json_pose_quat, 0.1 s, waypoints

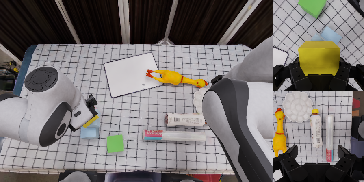R 331 -248 309, -1 0 -100, -100 2 1, 85. L 300 214 187, 0 0 -100, -70 72 0, 66. Camera 159 1 833, 37 1 -93, 6 -100 1
{"right": {"position": [0.331, -0.248, 0.309], "rotation": [0.004, 0.701, -0.714, -0.002], "gripper": 0.085}, "left": {"position": [0.300, 0.214, 0.187], "rotation": [0.000, -0.376, 0.927, 0.001], "gripper": 0.066}}

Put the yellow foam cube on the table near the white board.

{"left": {"position": [0.305, 0.215, 0.195], "rotation": [-0.001, -0.382, 0.924, 0.000], "gripper": 0.025}}
